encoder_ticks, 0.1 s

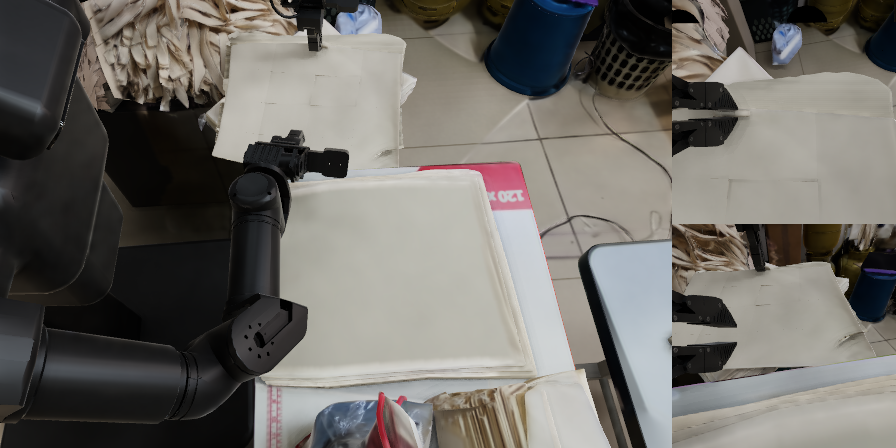R joints -49 -3 92 -86 -135 -12 -38, 305 298 -15, 13 68 -72, -14 -70 -70, 20. L joints -95 76 -127 -76 79 52 2, 362 643 -57, 6 31 -95, -17 -93 -32, 9. Camera 348 -342 886, 3 44 -90, 100 -7 0
1495,2010,3096,1065,509,1911,1618,20,966,2913,608,1186,2947,2634,2066,9

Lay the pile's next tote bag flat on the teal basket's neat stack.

1483,1994,3084,1023,510,1900,1588,21,981,2898,598,1234,2929,2611,2035,0
